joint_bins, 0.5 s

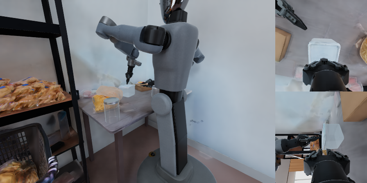R joints -40 18 -38 100 130 -18 -38, 394 -129 107, 48 87 -8, -4 -7 -100, 16. L joints 135 80 -94 -92 1 8 68, 490 -34 121, 27 7 -96, -25 97 0, 0. Camera -383 712 397, 67 -68 -30, -72 -70 0

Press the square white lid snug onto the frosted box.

128 128 128 128 128 128 128 40 129 128 129 128 129 129 127 0
